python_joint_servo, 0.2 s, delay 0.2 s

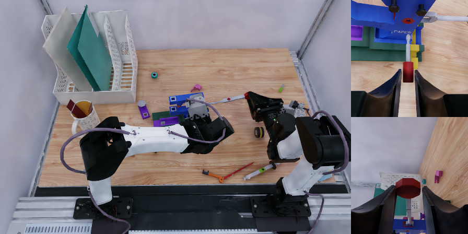R joints 1 95 12 83 -7 82, 371 -240 143, 99 14 -1, 1 -14 -99, 34. L joints -68 102 71 -24 -53 -66, 266 -44 128, 87 -2 -50, 12 -96 25, 14. Camera -200 51 920, 53 0 -85, -1 -100 -1
right.servo_j([0.025, 1.652, 0.214, 1.440, -0.115, 1.431])
right.gripper.move(0.034)
left.servo_j([-1.192, 1.787, 1.248, -0.415, -0.932, -1.145])
left.gripper.move(0.014)

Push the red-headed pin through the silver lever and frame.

right.servo_j([0.092, 1.653, 0.209, 1.455, -0.034, 1.430])
right.gripper.move(0.000)
left.gripper.move(0.000)
